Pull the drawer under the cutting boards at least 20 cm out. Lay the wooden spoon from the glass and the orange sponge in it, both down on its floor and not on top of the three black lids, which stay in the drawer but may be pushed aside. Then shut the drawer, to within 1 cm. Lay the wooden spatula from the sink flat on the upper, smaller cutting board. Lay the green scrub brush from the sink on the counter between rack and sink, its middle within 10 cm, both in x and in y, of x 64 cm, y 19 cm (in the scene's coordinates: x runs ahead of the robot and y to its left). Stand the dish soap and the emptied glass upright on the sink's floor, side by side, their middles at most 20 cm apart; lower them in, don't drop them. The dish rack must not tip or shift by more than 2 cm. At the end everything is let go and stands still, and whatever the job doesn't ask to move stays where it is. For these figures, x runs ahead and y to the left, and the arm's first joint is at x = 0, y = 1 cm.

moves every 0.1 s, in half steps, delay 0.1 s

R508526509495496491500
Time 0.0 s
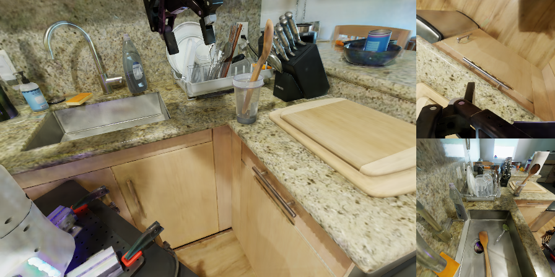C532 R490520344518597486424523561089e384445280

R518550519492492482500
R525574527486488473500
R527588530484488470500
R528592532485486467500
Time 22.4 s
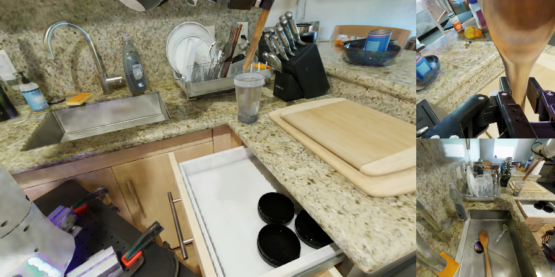C532 R536501393592538488473536411025e407441310

R463502418514512531490
R456534414513514534490
R455560420513514534490
R454574427511514535490
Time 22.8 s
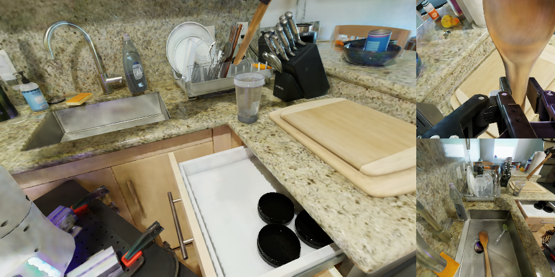C532 R532500383584552486462538416025e402440305

R457582435513514537490
R458586441513514537490
R459588447514512536490
R460590452514512536490
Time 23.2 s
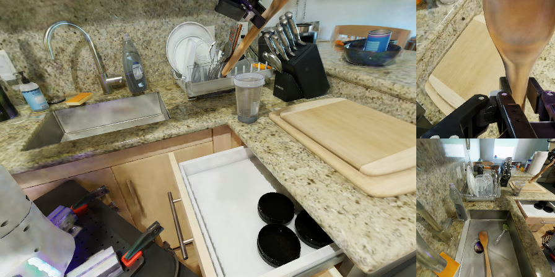C532 R527513373570569484447536423025e400440301

R457592456514512536490
R457592458514512536490
R456594461514512536490
R457594463513512537490
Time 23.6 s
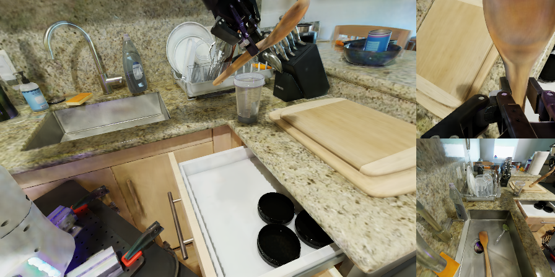C532 R524525367557581485436532430025e401440300

R457594463513512537490
R459596466513512537490
R460598468513512537490
R463600469513512537490
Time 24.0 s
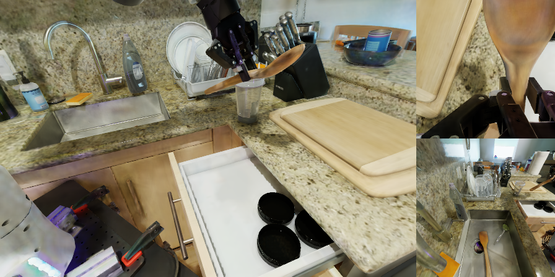C532 R518539359539591489425524439025e403440299

R463600469514512538490
R463600469514512538490
R463600469514512538490
R464600470513512537490
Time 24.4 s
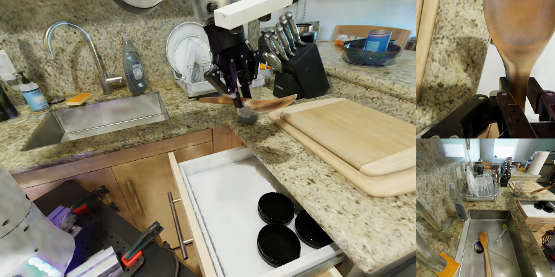C532 R514552353520598494416514447025e407440300

R462600471513510537490
R462600471513510537490
R462600471514510538490
R465600472514512538490
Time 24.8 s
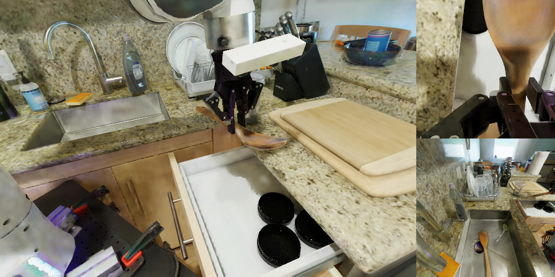C532 R509565347502600502411503455025e414441303

R465600472514512538490
R465602472512510540490
R466602474507506531490
R470602473502502522490
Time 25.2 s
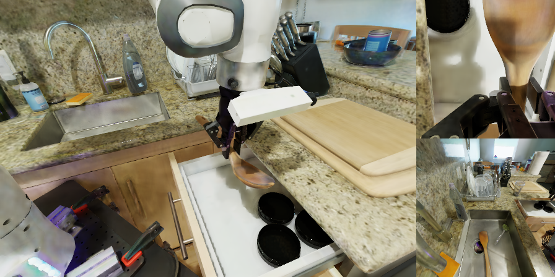C532 R505579342487599511408492461025e422443309

R474598476499498514490
R479602480499498510490
R479606480500496507490
R477608481499496505490
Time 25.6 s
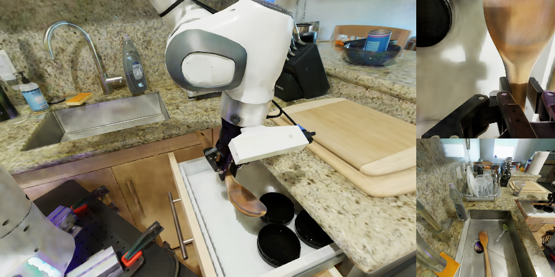C532 R503590339483598512408488462025e429446314

R477610485499496505490
R479612492498496504490
R481602495499496505490
R484590500499496505490
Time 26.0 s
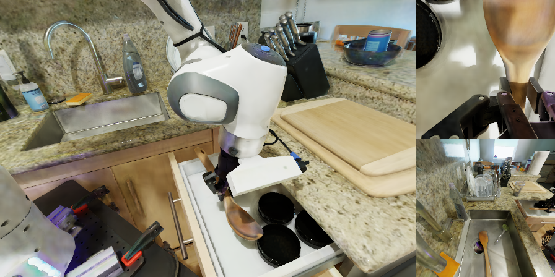C532 R501606336483598511408488463025e438451322

R489578504499496505490
R495566508500496504490
R497558511
R497552511502496503490
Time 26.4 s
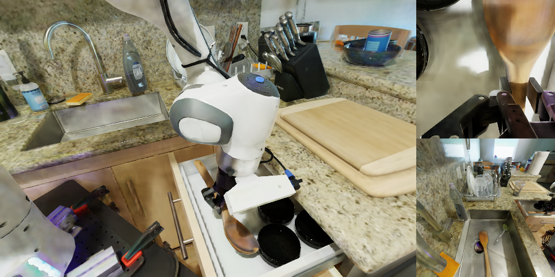C532 R500616335482598510408487463025e444456326

R497546511
R495536512502496503490
R495526512502496503490
R494518513503496505490
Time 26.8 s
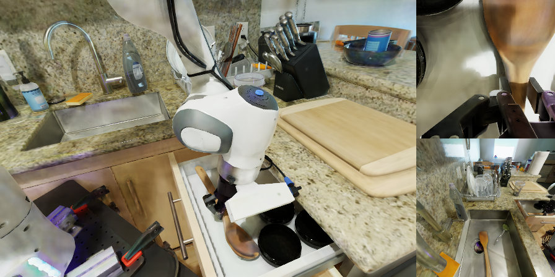C532 R501619335483598510408488462025e447459327

R493518511503496505490
R491516512503496505519
R490516511501496506519
R490512511501498506519
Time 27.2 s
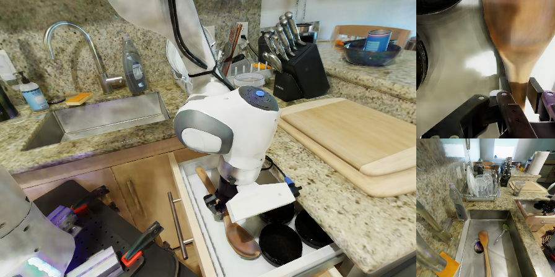C532 R501620335482598511408488462032e448459327

R493504509500498504513
R496484505
R499466503
R500444500
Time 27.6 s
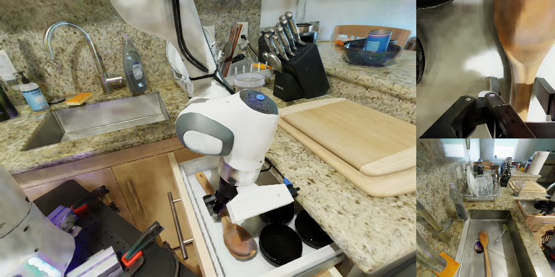C532 R501621336482598510409487461044e449460328

R498424497
R495430496
R489442497
R483460499
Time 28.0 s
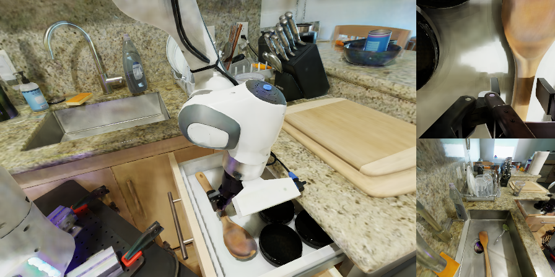C532 R503616336482598512409488460044e447458326

R476472495496502505500
R474478495496502505500
R475478494496504505500
R479480496
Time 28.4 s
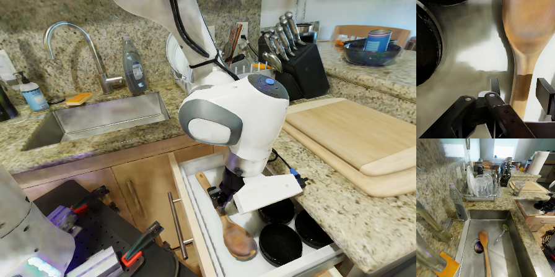C532 R503614336481597511409487460044e445457325

R485482498
R492488498
R496494498
hold
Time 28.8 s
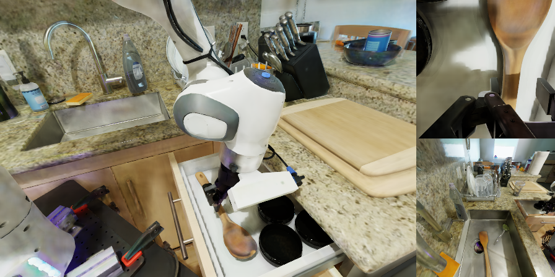C532 R501612336480597511409486461044e443455324

R502504499
R504504500
R504504500
R504504500
R504504500
R504504500
R504504500
R504504500
R496494509
R488484519
R468458540
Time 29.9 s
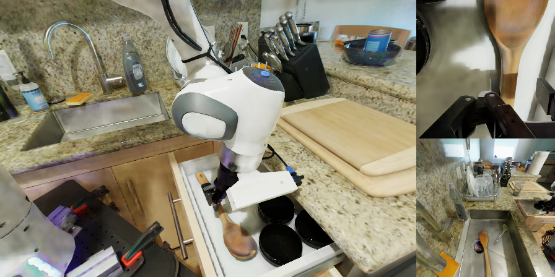C532 R500611336480597511409486461044e441454324

R448432561
R425404577
R408386585
R398376584
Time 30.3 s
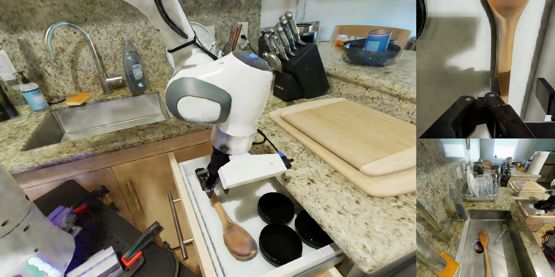C532 R494603346480598509409484461044e434450321

R394374579
R390376577
R387380576
R391392572
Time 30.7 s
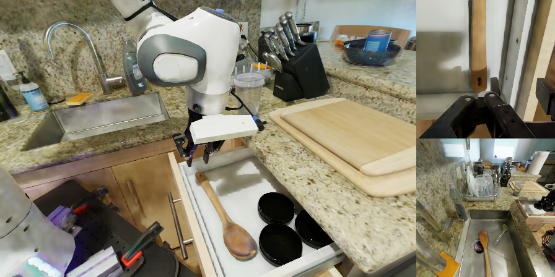C532 R483589357479597509409484461044e420443313

R397402566
R407416555502498496500
R415426548501496497500
R419436544497482495505
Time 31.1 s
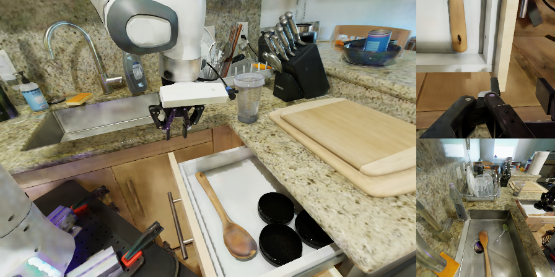C532 R468574369480597509410485460044e407440302

R420442541491470493505
R419448544488462491507
R419452548486458488500
R419456552486456488505
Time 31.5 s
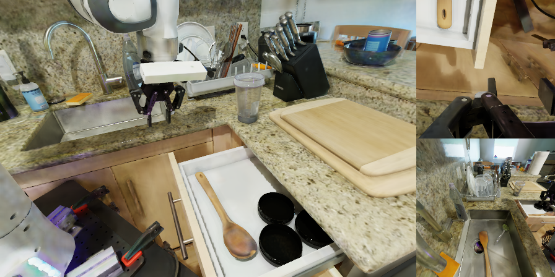C532 R456567375482598500417485446052e401440297

R421460554486454485500
R420468557486454485505
R420474557488454484500
R421482559488454484505
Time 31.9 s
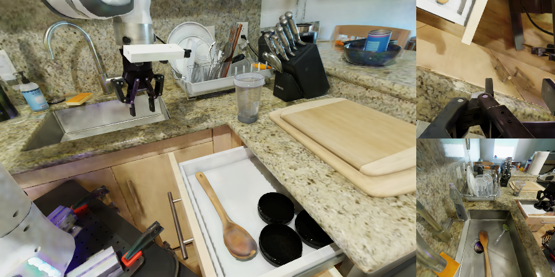C532 R446563382490599491429486431056e398440297

R422488560490454483500
R421496563490454483505
R420502566490454483500
R421508570490454483505
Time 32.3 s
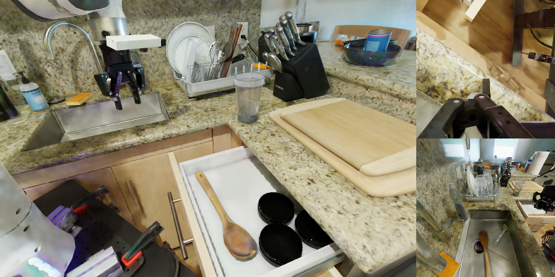C532 R433561390504599485448489415063e397441299

R422512572492454482500
R420514573493454484505
R419514576494454482500
R418514577497452483505
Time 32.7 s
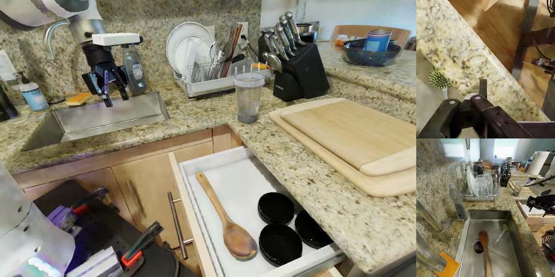C532 R422562398519597484469490406069e397441304

R417516580499452482500
R415516581501454483505
R412518583502454485500
R409520582505454485505
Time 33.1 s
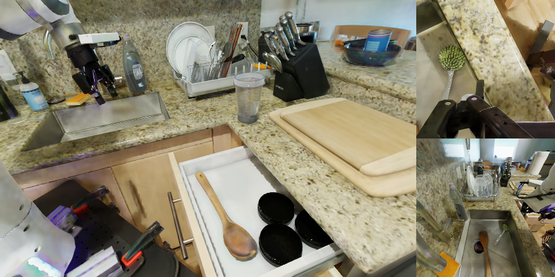C532 R413562406531594488488492401073e397441310

R409520582505452485500
R406520581506452487505
R405520579506452487500
R403520579507454489505
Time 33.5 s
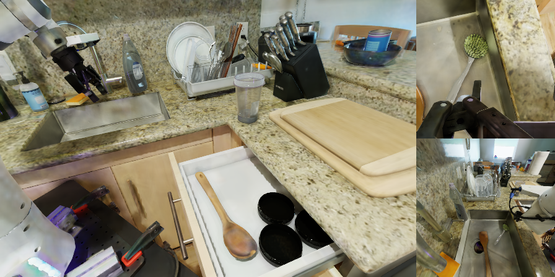C532 R402563416543590500512494401078e396442316

R402520577507454489500
R399520576508452490505
R398522575509452492500
R397522573509452492505
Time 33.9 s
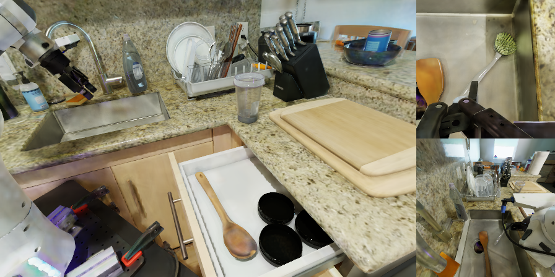C532 R389564427550585517537496407085e396444323

R396522571510452494500
R395522569510452494500
R395522569510452494500
R394522568511452496500
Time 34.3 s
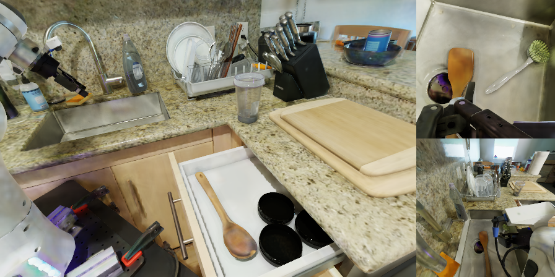C532 R378564437550579534558498419088e395446329

R393524566510452497500
R392526564510452497500
R391526563511452498500
R391528563509450499500
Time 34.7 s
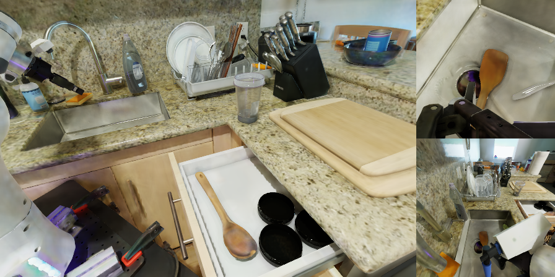C532 R367565445545574550574499433088e394448335

R391528563509450499500
R392530562509450499500
R392532562510450501500
R395536562508450502500
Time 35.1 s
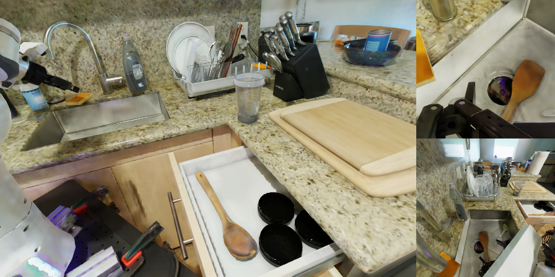C532 R353566455532567567590500457088e394452342

R397540561508450502500
R401544564505450501500
R402548563505452501500
R423542546502466503500
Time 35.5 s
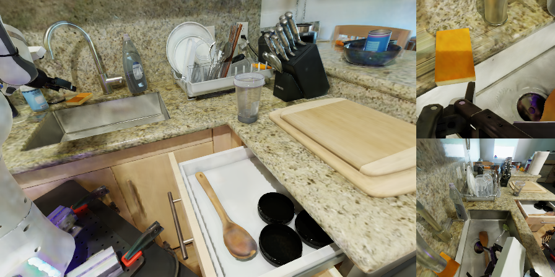C532 R342568463518562576597499477088e393456348

R432546543500468504500
R437546539500470504500
R442544539500470504500
R452540529499476505500
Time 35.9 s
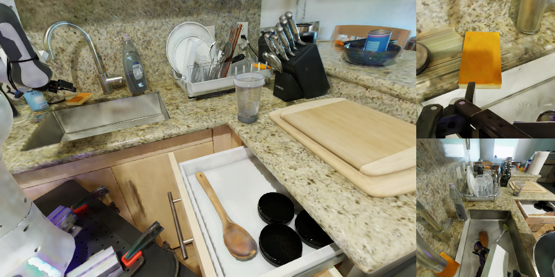C532 R336572470507559581600498493088e394461355

R458540523497480507500
R464538517497482507500
R467534515497484507500
R470534513496486505500
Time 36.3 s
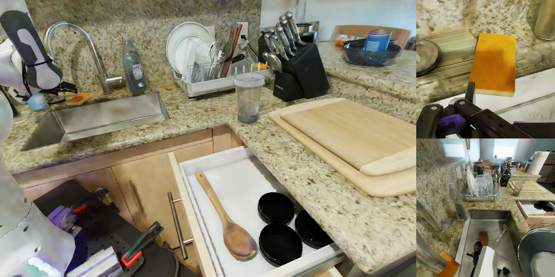C532 R333575474500557582600498502088e394465359

R472532512494488506500
R474532511494488506500
R474532511494488506500
R476530507494488506500
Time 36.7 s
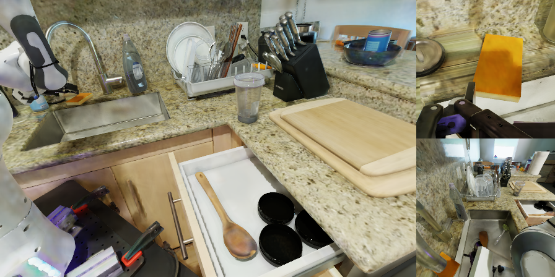C532 R331577477496556583600497507088e394468362

R478526502494492506500
R480524498494494506500
R480520493492496507500
R482518492492496507500
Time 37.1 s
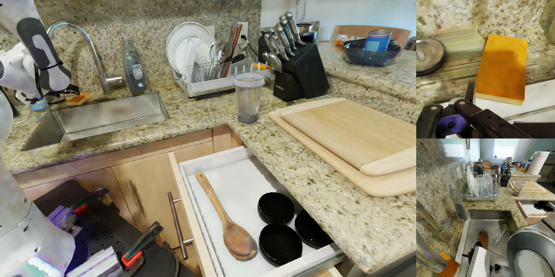C532 R331579479495555583600497508088e394469363

R482516492492496507500
R485514495494496506500
R491512496
R496508498
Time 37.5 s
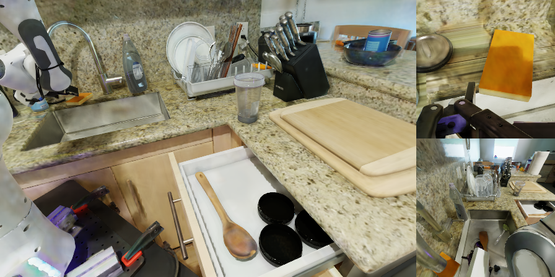C532 R329580478492558581599500510088e394470364

hold
hold
R503496501
R503496501
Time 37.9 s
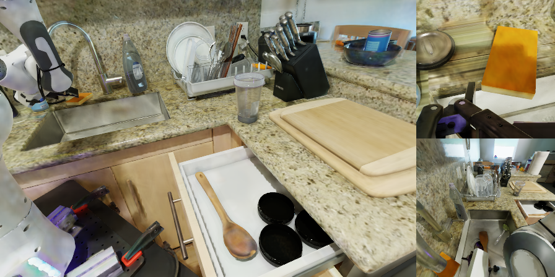C532 R329581478491558581599500511088e394471365

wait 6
R495518519
R490538541
R488550554
R486562559
R483556550
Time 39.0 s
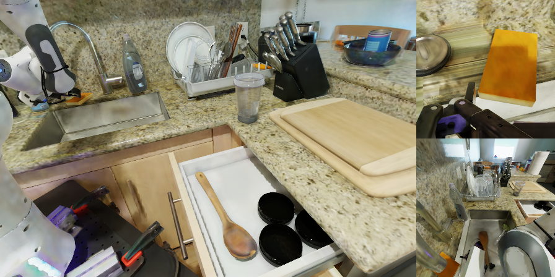C532 R329584483491558581600502509088e394475368

R481544539
R481530527500494496500
R483518522501494495500
R486512515501494495500
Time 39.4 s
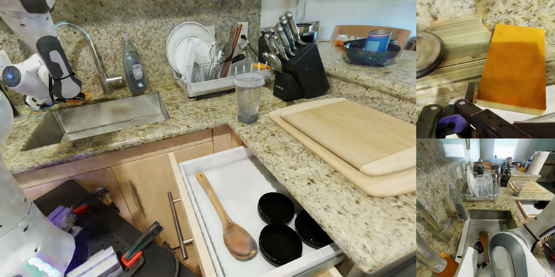C532 R328589486491558581600502509088e394481371

R488508512501496495500
R489508509501496495500
R490508506501496495500
R490508506501496495460
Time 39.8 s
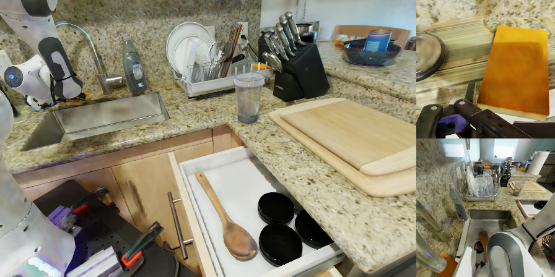C532 R328589488490558581599502510088e394482372

R491508505500498496460
R491508505500498496460
R495506503500498496460
R498494501499500498460
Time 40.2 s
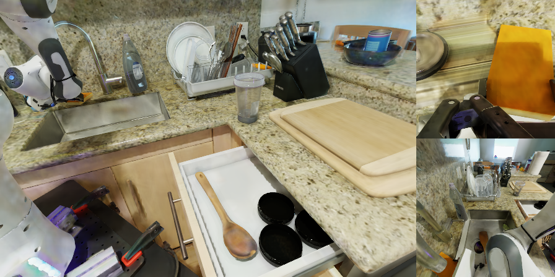C532 R327590488490557581599501512064e393483372

R501484497497502499460
R505462488498502501460
R507442480498502501460
R513436460
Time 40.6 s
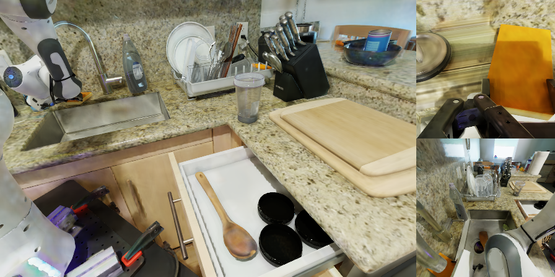C532 R326589489490557581599500513061e393482372

R518436445
R525446432
R526462438
R530468440498508501490
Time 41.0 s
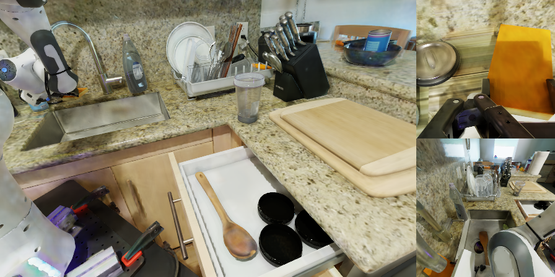C532 R325582485488557581599499515061e393477369

R530472445497508502490
R532474448497508502490
R531474451499510503490
R531474454499510503490
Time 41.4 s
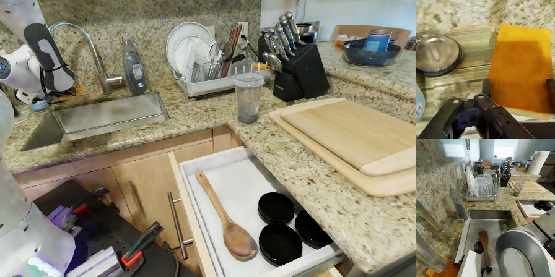C532 R326580481488558581599499515061e393473366

R529474455499508503490
R528474458499508503490
R528474460499508503490
R525476464500508504490
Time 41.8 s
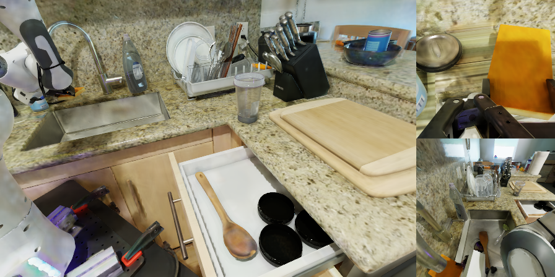C532 R327579478489558581599498515061e393471364

R524480470500508504490
R523482472500508504490
R521484473499508503490
R520484474499508503490
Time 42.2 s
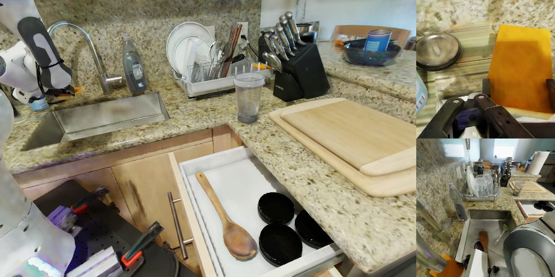C532 R327578477489558581599499514061e394469363

R519486477501506502490
R516494479
R510502482
R503506489
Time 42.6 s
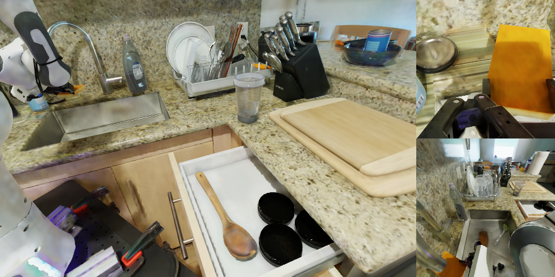C532 R330576475490557581599500512061e395467361

R498506497
R498504504
R497502507
R497502507
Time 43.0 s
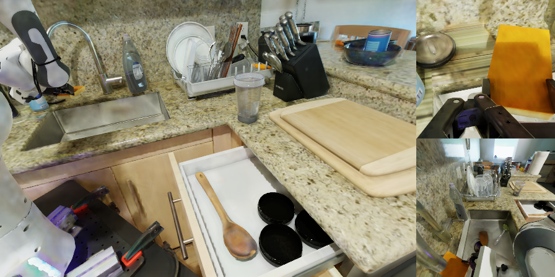C532 R330576474491557581599500511061e395466360

R497502507
R497502507
R497502507
R497502507
R497502507
R497502507
R496504505
R498506504
R497506502
R497506502
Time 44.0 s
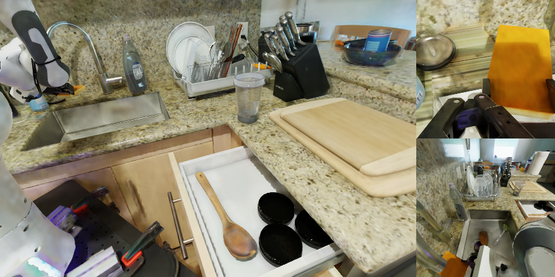C532 R330576474491557581599500511061e395466360

R497504502
hold
hold
hold
